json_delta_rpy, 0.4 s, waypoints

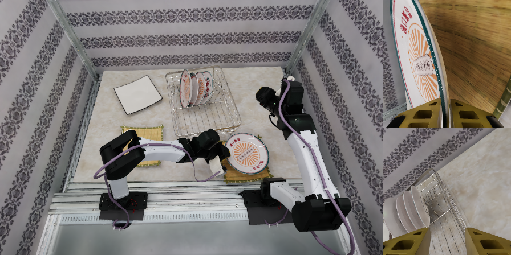R 329 -280 293, 87 11 -49, -21 -80 -56, 28. L 166 -143 85, 12 -76 -64, -13 63 -77, 4. Camera -196 -2 939, 51 1 -86, -2 -100 -2

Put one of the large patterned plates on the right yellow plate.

{"right": {"position": {"x": 0.3, "y": 0.3, "z": -0.2}, "rotation": {"roll": 0.4, "pitch": -0.1, "yaw": -0.3}, "grip": 0.29}, "left": {"position": {"x": -1.5, "y": 1.5, "z": -4.9}, "rotation": {"roll": 0.4, "pitch": 0.3, "yaw": 0.8}, "grip": 0.00}}
